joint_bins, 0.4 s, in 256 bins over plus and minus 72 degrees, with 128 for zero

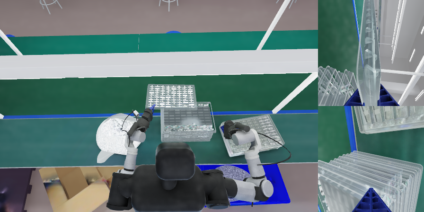R joints -1 -62 -22 -117 -67 76 15, 406 -402 194, 57 5 -82, -82 4 -57, 0. L joints -21 7 -2 -100 35 32 23, 578 73 218, 91 -39 -14, 14 -1 99, 16. Camera -106 25 1378, 51 1 -86, -1 -100 -2

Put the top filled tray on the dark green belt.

128 128 128 128 128 128 128 0 96 126 140 168 108 130 109 0
